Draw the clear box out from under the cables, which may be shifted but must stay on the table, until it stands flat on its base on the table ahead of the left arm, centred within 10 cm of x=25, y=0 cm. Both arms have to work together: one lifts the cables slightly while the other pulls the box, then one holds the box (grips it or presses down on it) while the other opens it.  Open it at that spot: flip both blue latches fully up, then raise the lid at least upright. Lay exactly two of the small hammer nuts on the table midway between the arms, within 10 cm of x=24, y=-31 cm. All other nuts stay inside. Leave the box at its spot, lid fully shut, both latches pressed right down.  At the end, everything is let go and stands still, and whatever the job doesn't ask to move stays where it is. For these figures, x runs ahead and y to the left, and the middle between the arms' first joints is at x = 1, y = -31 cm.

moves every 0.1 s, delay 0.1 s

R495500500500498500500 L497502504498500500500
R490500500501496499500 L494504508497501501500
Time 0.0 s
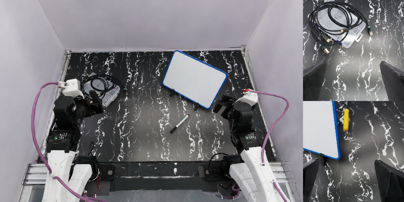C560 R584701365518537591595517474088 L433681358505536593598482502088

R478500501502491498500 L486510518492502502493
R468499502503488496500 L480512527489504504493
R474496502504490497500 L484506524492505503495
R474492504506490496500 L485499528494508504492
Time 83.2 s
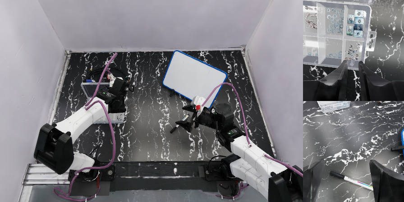C560 R530705354414521545545491589072 L456717368491582556600506507013

R517513488490504498500 L494522495499495503500
R514513489490503498500 L495519495500496502500
R512514490490502498500 L495517495500497502500
R509515492491501498500 L496514495500497502500
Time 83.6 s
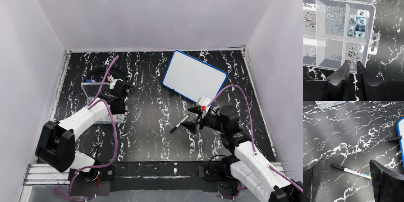C560 R534704352415522548548493587072 L455720367489583555599507509012

R508513492492501499506 L496514496500497502500
R508511493493501499506 L495517496499498502500
R509509492494502499505 L494519495499498502500
R508510493494501499500 L494518495499498502500
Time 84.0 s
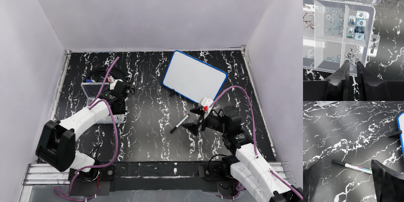C560 R536705351416524549550495587077 L455721368489582556599507510012

R505511494494500499500 L495515495499498502500
R503512495494500499500 L495512495
R502512496494500499500 L495511494499498502500
R502512496494500499500 L494511494498498502500
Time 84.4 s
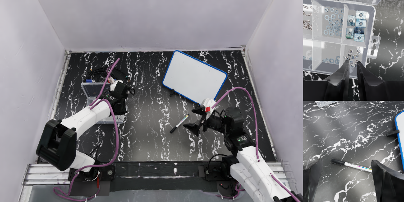C560 R537704350417523550550494586077 L456723368489582556599506510012

R502512497494500499500 L494511493498498503500
R502510497495500499500 L494509494498498502500
R501507498496500499500 L497506496
R500504499 L498502499
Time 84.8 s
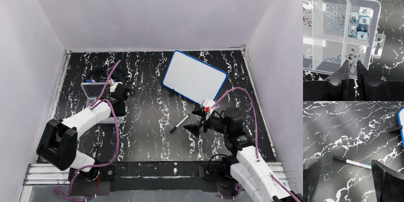C560 R538706349417525549550497586077 L454725367487583555599508511012

hold
hold
R500498501
R500497501
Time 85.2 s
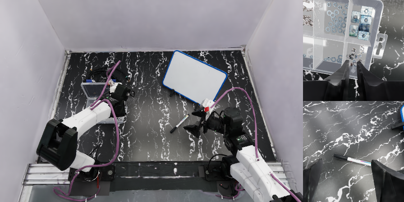C560 R538707349417527549550499586077 L454726367486583555599508512012

R500497501
R500498501
R500498501
R500497501
R500498501
R500498501
R500498501
R500498501
R499498501
R499498500
R499498500
R499498500
R499498500
R499498500 L500504501
R500498501 L499508503501501500500
R500498501 L499513504
R500498501 L498515504
R500498501 L497514505501501500500
R500498501 L497512505
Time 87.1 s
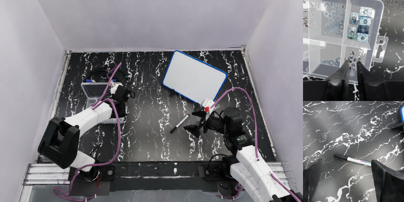C560 R538707349417527549550499586077 L454729367487582555599508512012

R501499501 L497509505
R500498501 L498509504
R500498501 L498510503
L497510502
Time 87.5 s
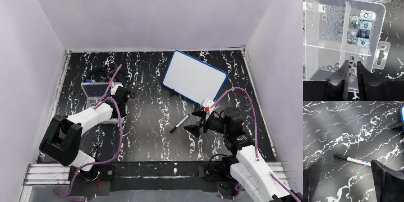C560 R538707349417527549550499586077 L454731369487582556599508512012

L497508500
R500498501 L498504501
R500498501 L499503500
L498502499
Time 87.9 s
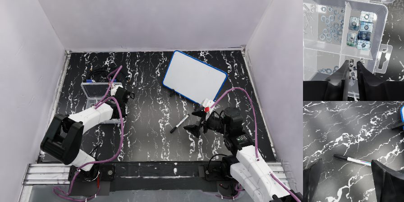C560 R538707349417527549550499586077 L454733369487581557599508512012

L498503499
L498503499
L500502499
hold
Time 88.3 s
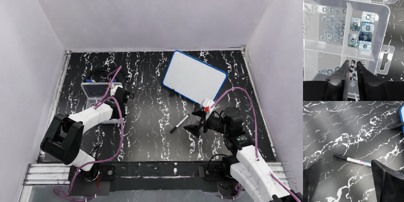C560 R538707349417527549551498586077 L453733369487581556599508512012

hold
hold
hold
hold
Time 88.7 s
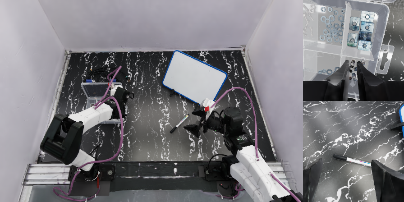C560 R538707349417527549551498586077 L453734369487582556599508511012

L499503499
L499505498499499501500
L499507498498499501500
L499508498497499501500
L499505499
hold
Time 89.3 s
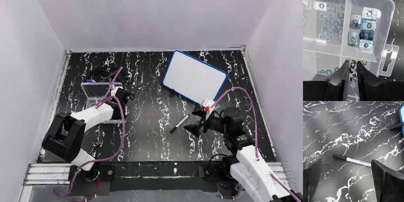C560 R538707350417527549551498586077 L453736368486583554599509511012

hold
hold
L500499501500499500487
L500499501500500500487
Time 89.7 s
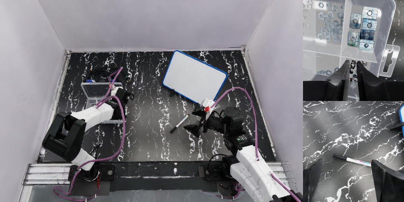C560 R538707350417527549551498586077 L453736368486583554599510511009

L500499501500500500493
L500498501501500500494
L500498501501500500494
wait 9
L500496502502500499494
L501493502503500499494
L501489503504500498494
L501487503504500498494
L501490502503500498494
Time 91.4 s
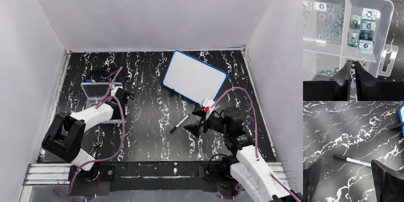C560 R538707350417527549551498586077 L453735369487582555599508511006

L500494501
L500497501
L500498500
hold
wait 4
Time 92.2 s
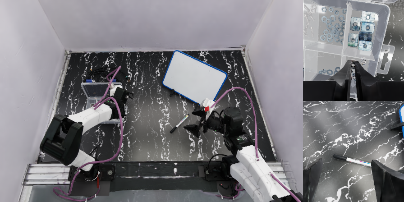C560 R538707350417527549551498586077 L453733369488581557599507511006

hold
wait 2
L501496498
L501491497
L503479494
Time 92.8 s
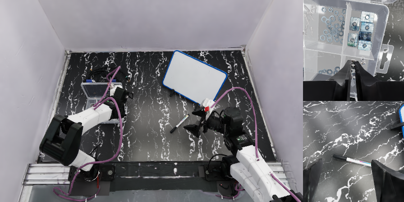C560 R538707350417527549551498586077 L453733369488581557599507511006

L505467492
L507464492
L508468491500501500494
L508482489498505501494
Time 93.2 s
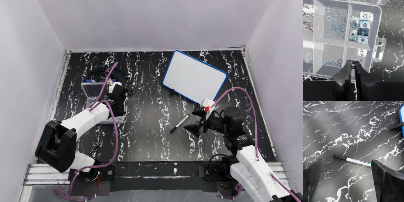C560 R538707350417527549551498586077 L454724368490580558599505511006

L509493490497508502494
L514498491498514502494
L520499492498520501494
L525499492499525500494
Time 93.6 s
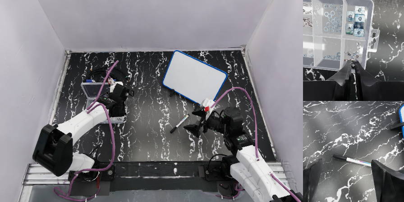C560 R538707350417527549551498586077 L457721365494581558600506502006

L526500492499528500494
L528502492499529499494
L528505491499530499494
L528506491499531499494
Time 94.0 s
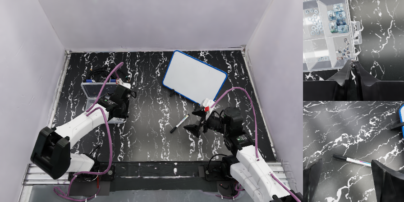C560 R538707350417527549551498586077 L462720363507582557598505480006

L528506491499531499494
L529504491499531499494
L529504491500532498494
L530504491500532498494
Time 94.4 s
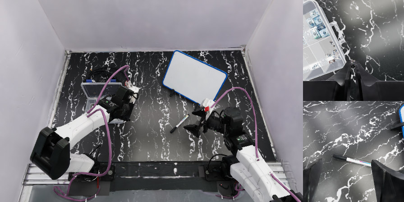C560 R538707350417527549551498586077 L468720361522583551589504455006

L530505491500532498494
L530505490499532498494
L531506490499532498494
L532506491499532498494
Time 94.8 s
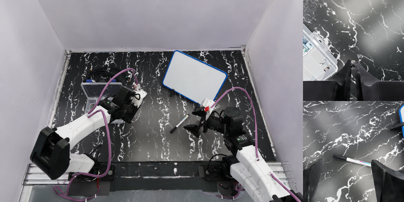C560 R538707350417527549551498586077 L474720358536583543574502433006

L533505492499532498494
L534502493499532497494
L535499494500532496494
L534500493499531497494
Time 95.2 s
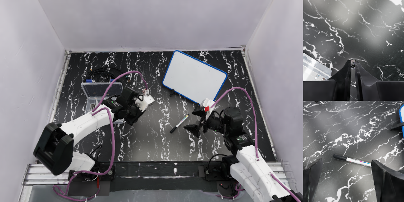C560 R538707350417527549551498586077 L480722355546584530554501416006

L532503490499529497494
L530510490498524498494
L528515489497519498494
L528521492498514498494
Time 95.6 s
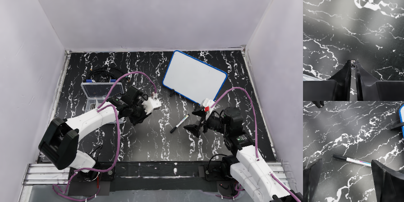C560 R538707350417527549551498586077 L487724353552583517531499405006

L528521495499509498494
L526520498500506497494
L521518498500504497494
L517518498500503497494
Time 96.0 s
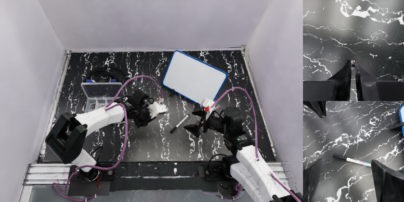C560 R538707350417527549551498586077 L492728352554583513524500403006

L513519496499502498494
L511520495498502499494
L510520494497501500494
L508518494497501500494
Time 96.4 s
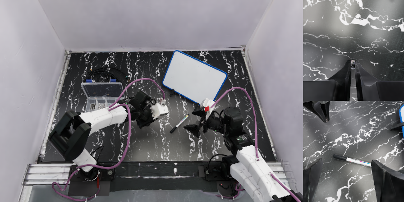C560 R538707350417527549551498586077 L494730353555582514523501403006

L507518494
L505519494
L504519494
L504518493497500500494
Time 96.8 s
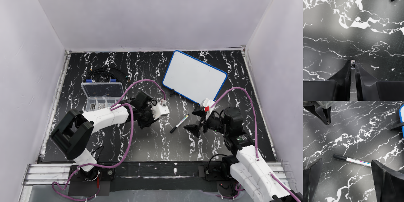C560 R538707350417527549551498586077 L495733353555582514523501403006

L504515493
L504512494
L504512494
L503512493497501500494
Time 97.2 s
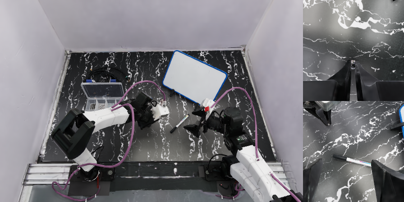C560 R538707350417527549551498586077 L495733353556582514523501403006

L503511493497501501494
L502507495
L502501498
L502499500
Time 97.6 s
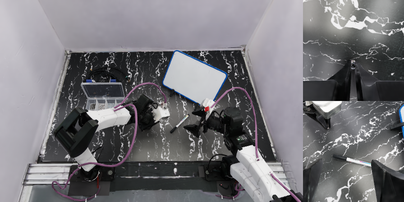C560 R538707350417527549551498586077 L496737351555583512523499403006

L501498500
hold
hold
hold
L500499501500500499520
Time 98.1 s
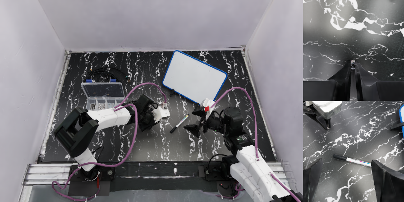C560 R538707350417527549551498586077 L496736351555583511523498403006

L500499501500500500520
L500499501500500500518
hold
hold
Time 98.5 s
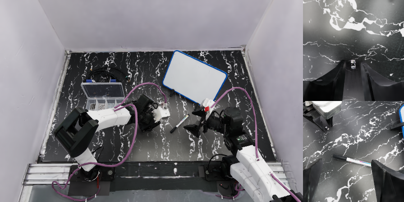C560 R538707350417527549551498586077 L496736351555583511523498403025

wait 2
L499494501
L498490500
L496476500
L494462501
L491452504502498498500
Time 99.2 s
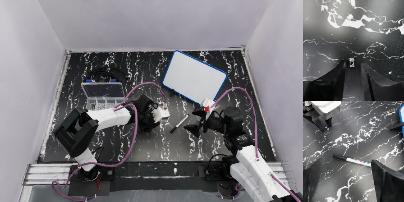C560 R538707350417527549551498586077 L495736350554584510523497403025

L488450505502496498500
L481463505501492499500
L477476504499488500500
L471487506498482500500
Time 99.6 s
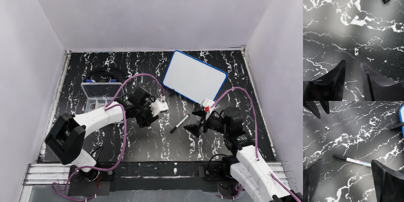C560 R538707350417527549551498586077 L493723352556581514526498403025

L468491509498477500500
L464495511499473500500
L461499510498471500500
L461501510499470500500
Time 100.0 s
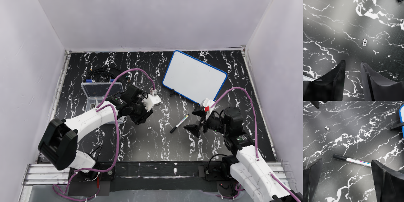C560 R538707350417527549551498586077 L486720355555580523544496410025

L462499513500470500500
L464498514501470499500
L465497516501470499500
L464498516501469499500
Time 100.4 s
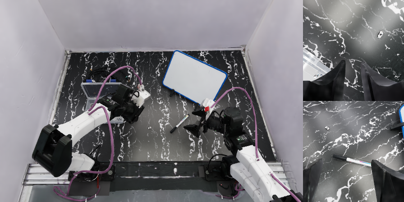C560 R538707350417527549551498586077 L477720358548581534566493425025

L464498516501469499500
L463498515502469499500
L463498515502469499500
L463498514502470499500
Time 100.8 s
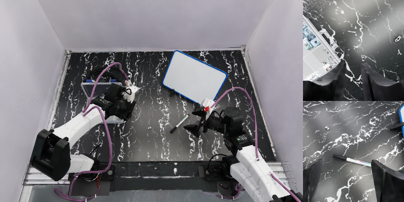C560 R538707350417527549551498586077 L467720362536581546585491448025

L465498514502471499500
L473499510502478500500
L478500509502481500500
L480501508503484500500
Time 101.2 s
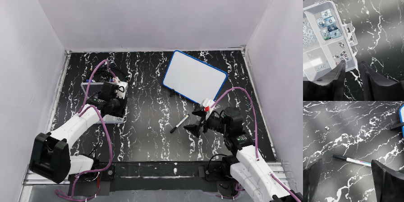C560 R538707350417527549551498586077 L461719365528581552593489466025

L483506508503486501487
L486509508503489501487
L490509507503492502490
L492509508503494502500
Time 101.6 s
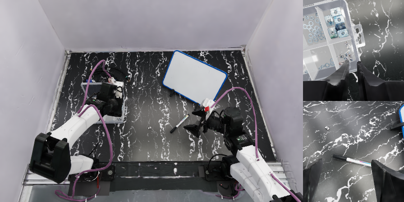C560 R538707350417527549551498586077 L458721366524581554596488475013

L492510508503495502500
L492513507502495502500
L492514506501496502500
L493512506501496502500
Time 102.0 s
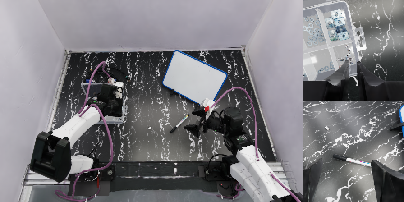C560 R538707350417527549551498586077 L458723367524580555596488476013

L493508506502496502500
L493506504502496502500
L493505503502496502500
L493504503501496503500
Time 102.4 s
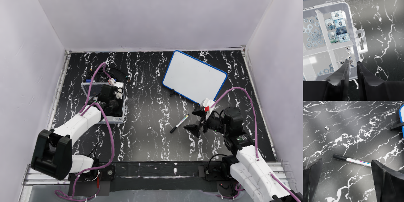C560 R538707350417527549551498586077 L458724367524580556596488476013

L492504503501496503500
L493503503501497502500
L495503502
L496503501
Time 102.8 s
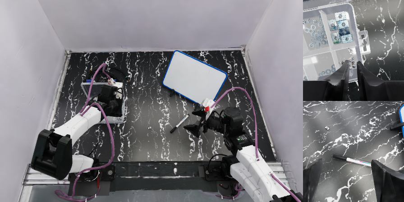C560 R538707350417527549551498586077 L457725368521579557597490479013

L499501500
hold
hold
hold
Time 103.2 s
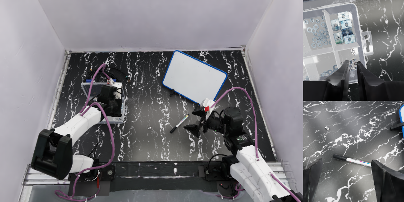C560 R538707350417527549551498586077 L456725368520579557597490480013

L501504501
L502509503
L503513505501501500500
L503514505
L503511506
L504507508503501499500
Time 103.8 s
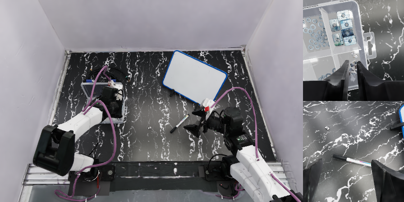C560 R538707350417527549551498586077 L456730368520580556597490480013

L504504508503501499500
L503505506503501499500
L503506505
L503506504
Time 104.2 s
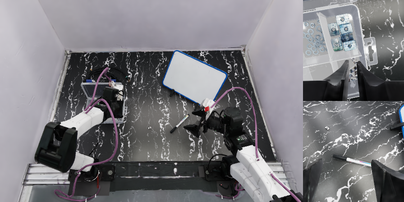C560 R538707350417527549551498586077 L457732370520579558597490480013

L503504504
L502501503
L502499502
L502498501
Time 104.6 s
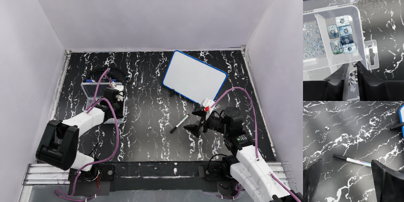C560 R538707350417527549551498586077 L457734371520579558597490480013

L502499500
L502499500
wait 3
L501501500499501500500
L501504499
L501506499497501501500
L501507498497501501500
L501506499497501501500
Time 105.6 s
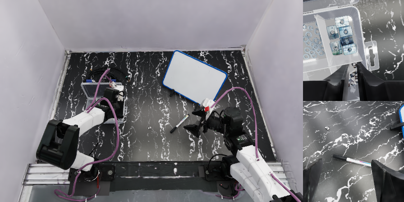C560 R538707350417527549551498586077 L457735371520579557597490480013

L500503500
L500502499
hold
hold
